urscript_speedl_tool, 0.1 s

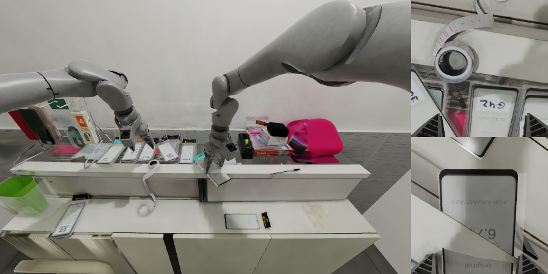R 42 519 521, -7 99 11, -84 0 -54, 79. L -294 436 568, -6 94 34, -99 0 -16, 79. Base. Camera 542, 0 55 84, 100 -1 0

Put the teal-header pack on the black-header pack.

speedl(in_tool([0.002, 0.007, 0.000, 0.00, 0.00, 0.00]), a=5) # right
rq_move(98) # right
speedl(in_tool([0.000, 0.000, 0.000, 0.00, 0.00, 0.00]), a=5) # left
rq_move(84) # left
set_base([0.000, 0.000, 0.00])
